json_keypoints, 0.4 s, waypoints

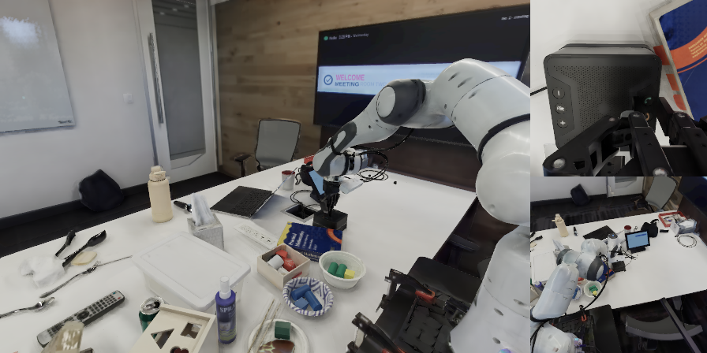R 580 -429 91, 2 0 -100, 2 100 0, 20. Camera 89 532 647, 63 -70 -35, -74 -68 2
{"arm": {"points": [577.9, -429.5, 211.0, 579.5, -449.2, 91.0, 580.5, -408.8, 91.1]}}

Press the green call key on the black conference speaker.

{"arm": {"points": [573.7, -426.5, 319.6, 572.2, -475.4, 199.4, 574.4, -376.2, 199.9]}}
